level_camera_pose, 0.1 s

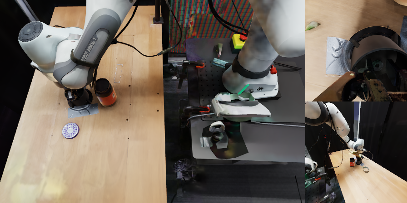R -320 707 378, 0 100 0, 28 0 -96, 27. Camera 747, -1 90 44, 100 1 0
R420677344500600500528500404027

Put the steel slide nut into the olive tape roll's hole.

R420674344500600500528500404027
